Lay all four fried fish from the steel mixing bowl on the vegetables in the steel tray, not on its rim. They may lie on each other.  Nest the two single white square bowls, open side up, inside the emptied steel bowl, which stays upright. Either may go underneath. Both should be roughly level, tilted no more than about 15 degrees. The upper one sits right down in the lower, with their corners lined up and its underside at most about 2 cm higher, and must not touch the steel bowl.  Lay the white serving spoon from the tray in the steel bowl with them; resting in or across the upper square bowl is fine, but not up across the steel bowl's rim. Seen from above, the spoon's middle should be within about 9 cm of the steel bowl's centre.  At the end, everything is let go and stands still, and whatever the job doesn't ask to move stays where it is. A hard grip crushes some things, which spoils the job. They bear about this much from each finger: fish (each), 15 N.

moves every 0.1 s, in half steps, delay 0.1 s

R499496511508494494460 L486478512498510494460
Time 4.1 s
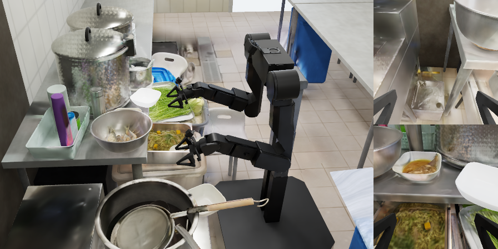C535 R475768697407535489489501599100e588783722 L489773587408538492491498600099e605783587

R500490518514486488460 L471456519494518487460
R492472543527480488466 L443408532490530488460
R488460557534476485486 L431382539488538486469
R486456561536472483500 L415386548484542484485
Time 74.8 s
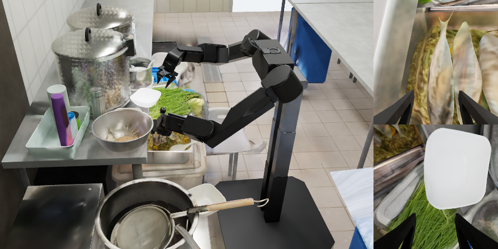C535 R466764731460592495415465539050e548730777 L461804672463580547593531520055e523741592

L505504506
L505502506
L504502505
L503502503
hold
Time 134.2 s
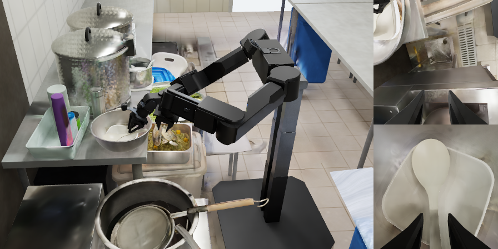C535 R433770631442579481475505597031e507733700 L475739589476596513595526483029e541688535

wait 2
R507478502
R511456504
R513426503499498506500
R513408510499498508500
R526394541499502514500
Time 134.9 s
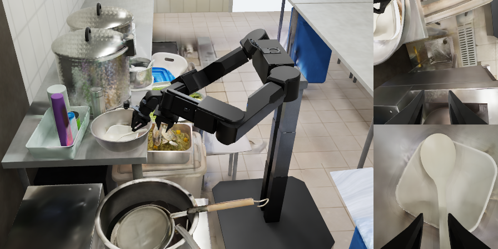C535 R438765630445581480476508597031e506732702 L475739589476596513595526483029e541688535

R544392562496506514500
R563422585492506515500
R570444600488510520500
R580472605487510516500
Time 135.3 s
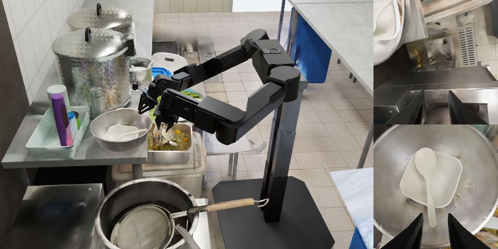C535 R447748643438576480483511598031e506730715 L475739589476596513595526483029e541688535

R583494597491506510500
R562488571493504511500
R545484551495502509500e514486561
R525490526499500506500e504482533
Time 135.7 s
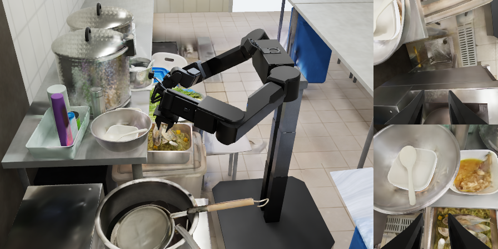C535 R460746659432571480490518598031e512735732 L475739589476596513595526483029e541688535

R511492517504498505500
R496486508
R496488508
R498490510
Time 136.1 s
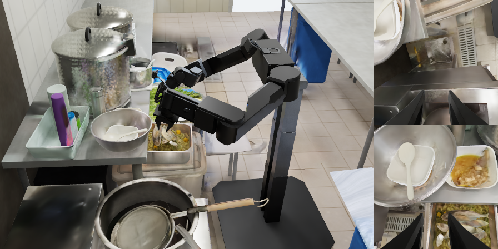C535 R462747661432571479489518598031e513734735 L475739589476596513595526483029e541688535

R499490508
R496490508
R496492508
R497494505
hold
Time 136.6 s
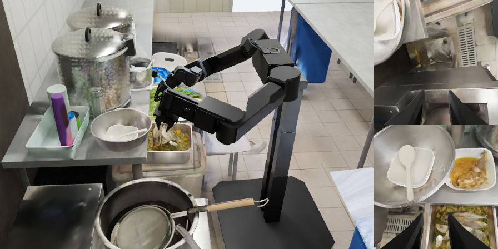C535 R462746662431570479489518598031e513733735 L475739589476596513595526483029e541688535

hold
hold
hold
hold
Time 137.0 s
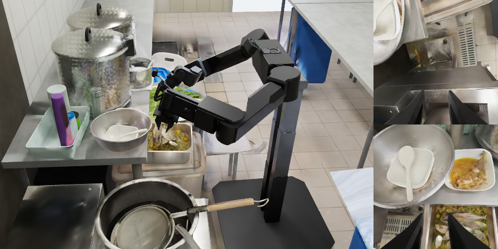C535 R462745662431569480489518598031e513733735 L475739589476596513595526483029e541688535

hold
hold
hold
hold
